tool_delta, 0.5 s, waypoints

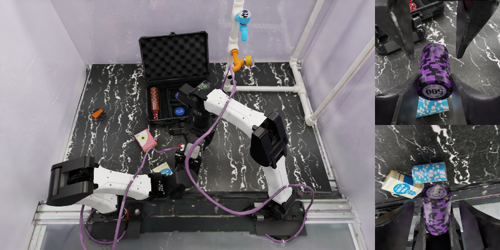R 19 828 405, -4 99 -12, 94 0 -34, 61. L 2 831 361, 33 23 91, 94 3 -35, 39. Camera 954, -2 86 51, 100 2 0

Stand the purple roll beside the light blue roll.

R549561493500518494501 L505497500502494496461
